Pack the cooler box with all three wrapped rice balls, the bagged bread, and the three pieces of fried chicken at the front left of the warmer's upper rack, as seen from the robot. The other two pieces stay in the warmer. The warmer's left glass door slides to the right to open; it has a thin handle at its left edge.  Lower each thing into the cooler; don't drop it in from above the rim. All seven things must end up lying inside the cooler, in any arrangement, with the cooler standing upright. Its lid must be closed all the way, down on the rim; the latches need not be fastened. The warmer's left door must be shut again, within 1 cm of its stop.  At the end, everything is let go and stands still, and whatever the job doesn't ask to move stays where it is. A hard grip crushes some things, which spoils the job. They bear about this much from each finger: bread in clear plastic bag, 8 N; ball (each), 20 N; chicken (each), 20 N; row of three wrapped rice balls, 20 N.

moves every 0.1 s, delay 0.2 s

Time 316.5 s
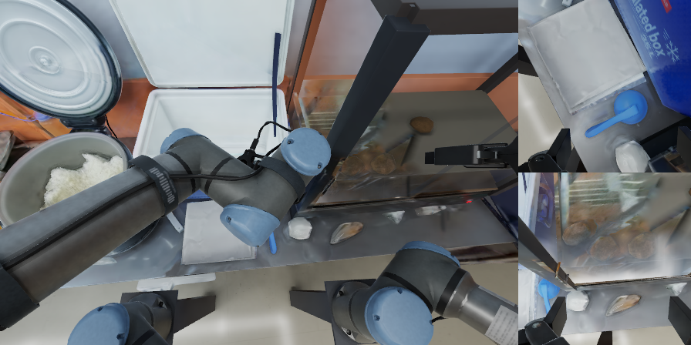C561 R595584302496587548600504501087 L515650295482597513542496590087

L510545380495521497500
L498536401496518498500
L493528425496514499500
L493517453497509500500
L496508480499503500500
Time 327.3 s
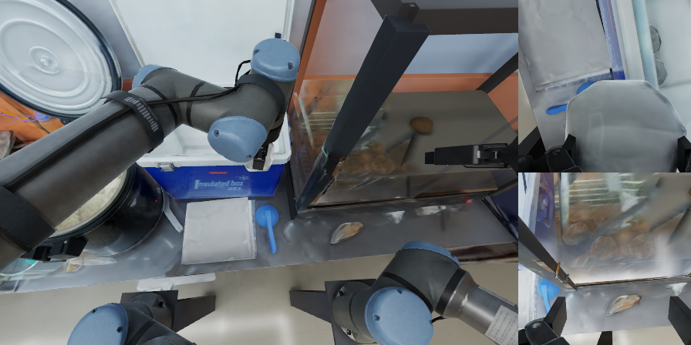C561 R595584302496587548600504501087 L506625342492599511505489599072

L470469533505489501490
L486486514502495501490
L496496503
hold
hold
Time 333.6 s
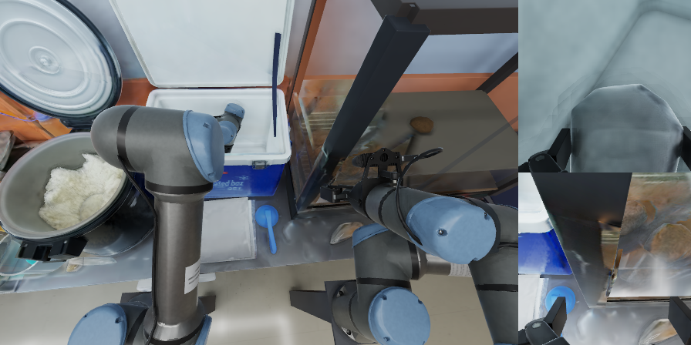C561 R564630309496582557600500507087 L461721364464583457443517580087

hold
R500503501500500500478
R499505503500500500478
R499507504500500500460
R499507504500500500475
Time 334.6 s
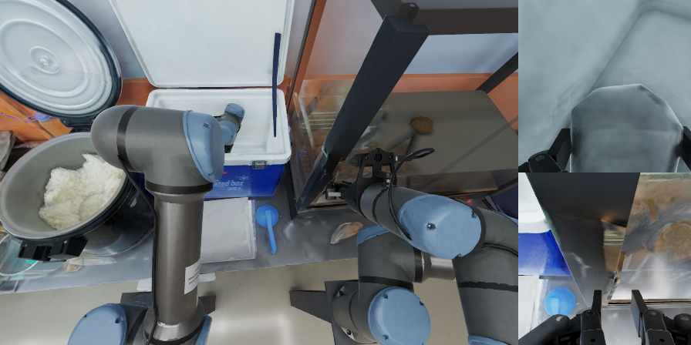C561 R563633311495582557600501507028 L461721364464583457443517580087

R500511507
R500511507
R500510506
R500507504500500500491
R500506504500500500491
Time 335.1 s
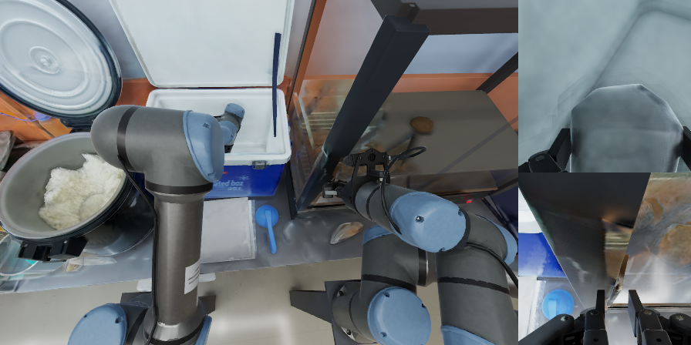C561 R563637314495582557600500508022 L461721364464583457443517580087

R500504503500500500491
R500504502
R506502501
R512501501
R517500501
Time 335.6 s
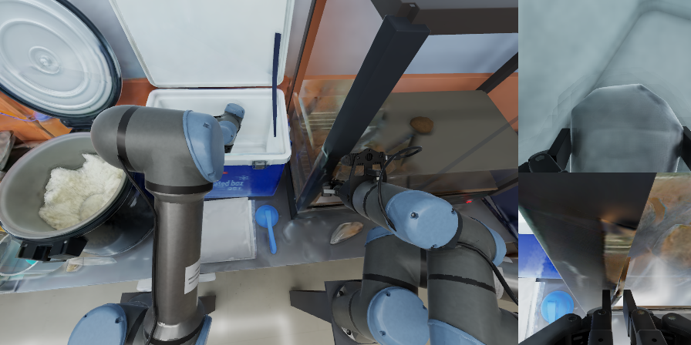C561 R563639315495582557600500508013 L461721364464583457443517580087

R514501501
R514501502
R515501502
R518500503
R515500503
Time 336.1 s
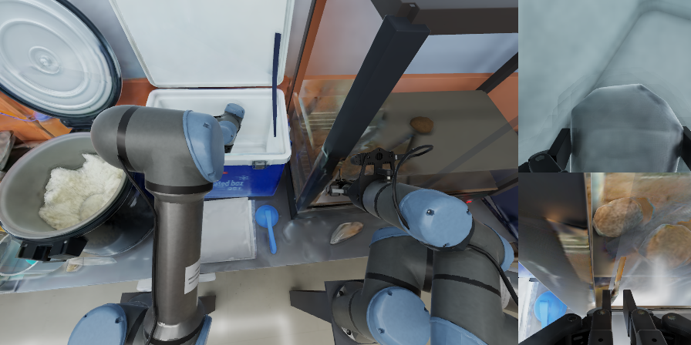C561 R569639315495582557600500508013 L461721364464583457443517580087

R514500503
R514501503
R517501504
R515501504
R515501503
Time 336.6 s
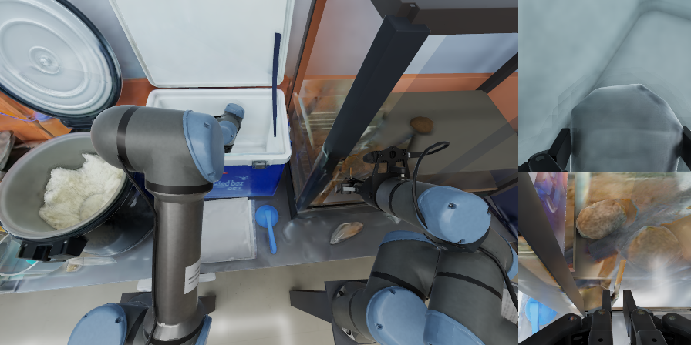C561 R576639317495582557600501508013 L461721364464583457443517580087

R514502502
R517501502
R514501501
R515501501
R515501501
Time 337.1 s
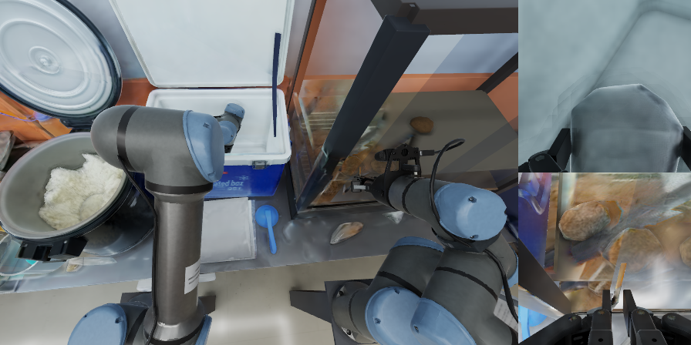C561 R583639318495582557600500508013 L461721364464583457443517580087

R518502502
R514501501
R515502501
R515501501
R518501501
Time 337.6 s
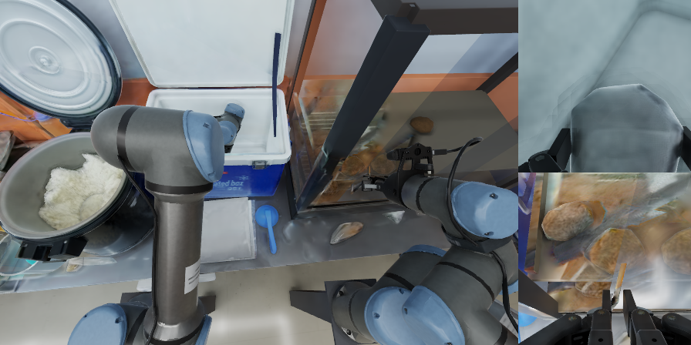C561 R589639318495582557600500508013 L461721364464583457443517580087

R514501501
R514501501
R515501501
R517501501
R514500501
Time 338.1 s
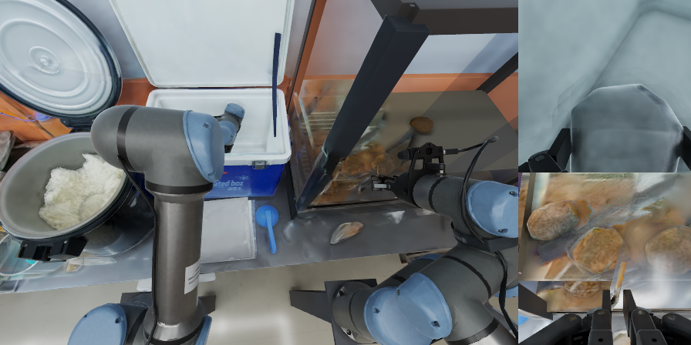C561 R596639319495582557600500508013 L461721364464583457443517580087

R514500502
R515499502
R517499502
R514499501
R514500502
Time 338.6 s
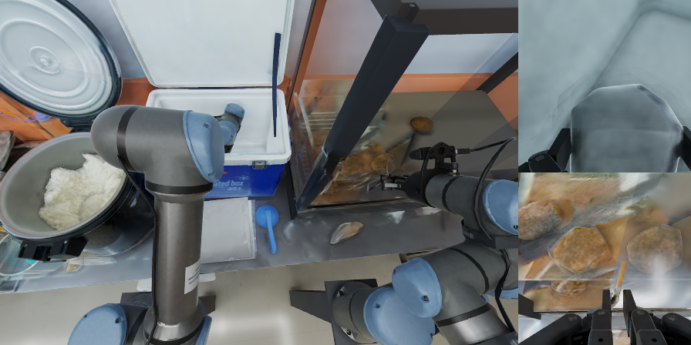C561 R603639319495582557600500508013 L461721364464583457443517580087

R515500502
R517500502
R515499501
R514499501
R515499502
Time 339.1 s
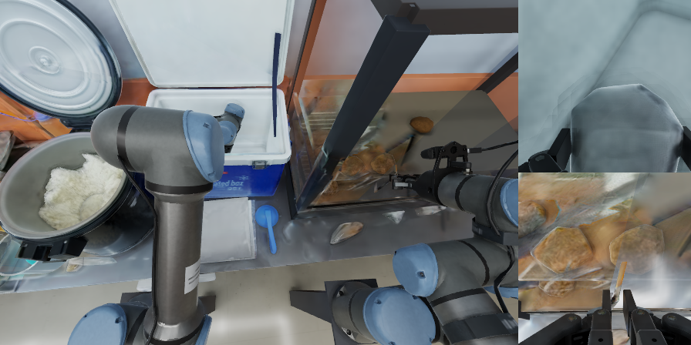C561 R609639320495582557600500508013 L461721364464583457443517580087

R517499502
R515499502
R514499501
R515500502
R517500502
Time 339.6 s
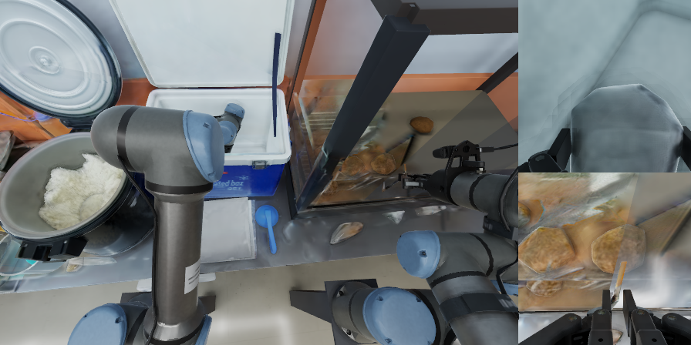C561 R616639320495582557600500508013 L461721364464583457443517580087

R514500502
R514499501
R515499501
R518499502
R514499502
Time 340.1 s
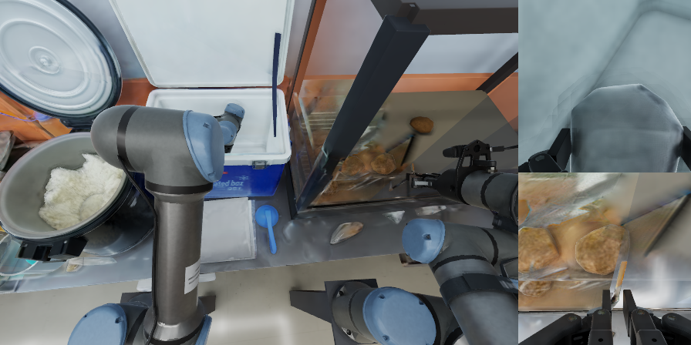C561 R623639321495582557600500508013 L461721364464583457443517580087

R514499502
R515499501
R518499502
R515500501
R514500502
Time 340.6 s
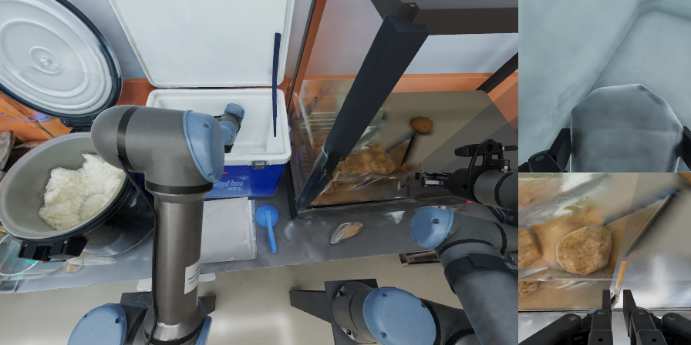C561 R629639321495582557600500508013 L461721364464583457443517580087

R514500501
R517499502
R514499501
R515499502
R515499502
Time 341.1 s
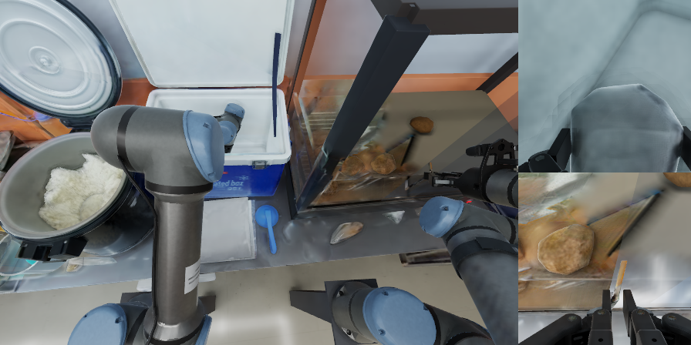C561 R636639322495582557600500508013 L461721364464583457443517580087

R517499502
R514499501
R507498499500500500511
R502497497500500500511
R499493493500500500510
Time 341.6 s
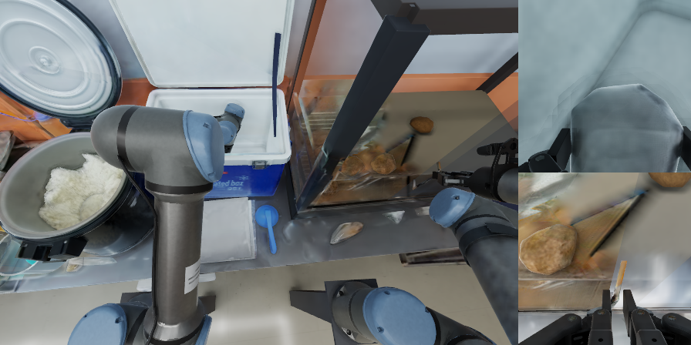C561 R642639322495582557600500508014 L461721364464583457443517580087

R500490491
R501488490
R501487491
R501486491
R501485491
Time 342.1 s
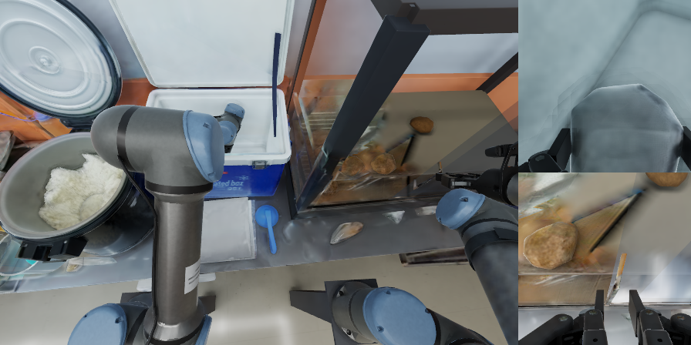C561 R642636319495582557600500508024 L461721364464583457443517580087

R501486491
R501490494
R500495497
hold
hold
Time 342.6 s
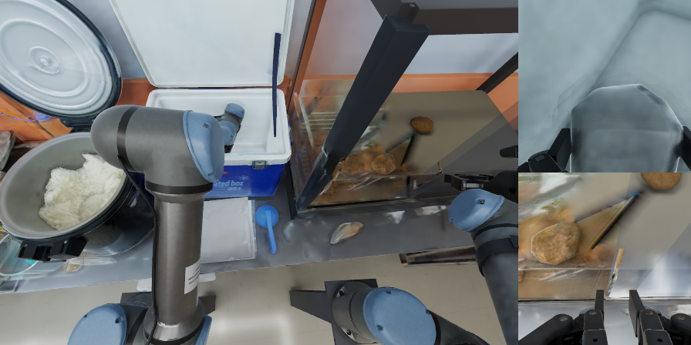C561 R642631315495582557600500508024 L461721364464583457443517580087

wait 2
R498502498500499499500
R492510494498494496500
R484520488496486492500
R477531481494479488500
R474538475494473485500
R472543471493470484500
R473545469493467483500
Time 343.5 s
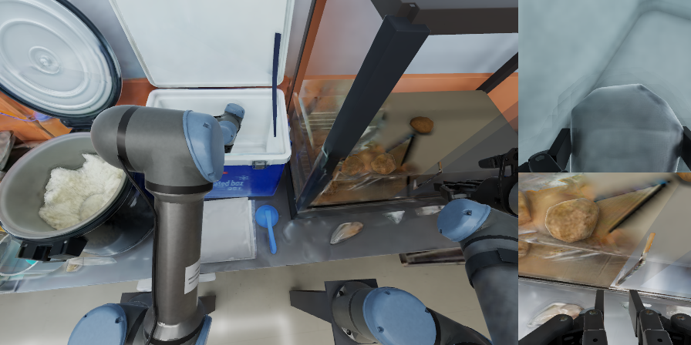C561 R635640310494586551595489530024 L461721364464583457443517580087

R475546468493468484500
R480543469494469485500
R484538473494473487500
R489529478495478490500
R493519486497486494500
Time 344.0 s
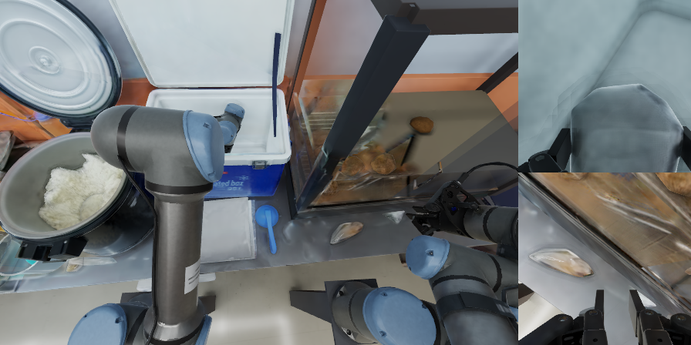C561 R624659296494592538564475572024 L461721364464583457443517580087

R498509493499493498500
R499503498
hold
hold
hold
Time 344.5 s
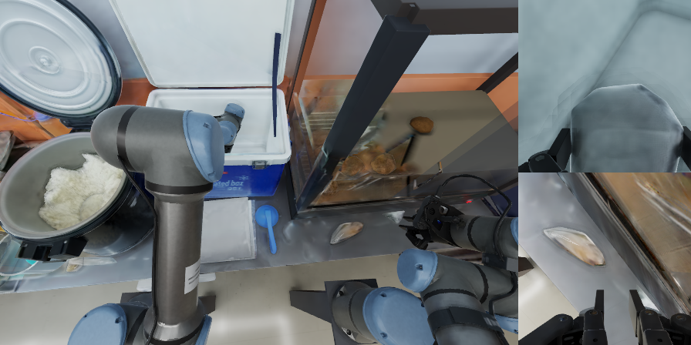C561 R622664293494593535553473580024 L461721364464583457443517580087

hold
R501499502499499499500
R501495508498495498500
R501488517496488496500
R501481527495481495500
R500477536493476494500
R499476544492472493500
R498476550491468493500
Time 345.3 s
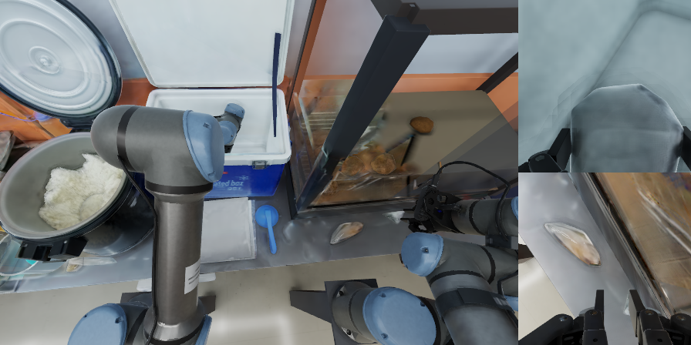C561 R623658301493596528535476591024 L461721364464583457443517580087

R496478553491466493500
R495481555491466495500
R492486555491466495500
R491490553492468496500
R490493548492471497500
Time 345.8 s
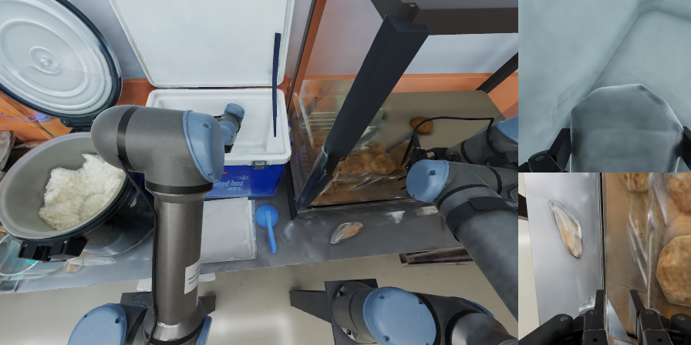C561 R621649324492599510483489598024 L461721364464583457443517580087

R491496540493476498500
R493498531495481499500
R495500519497488499500
R498499509499495500500
R499499503
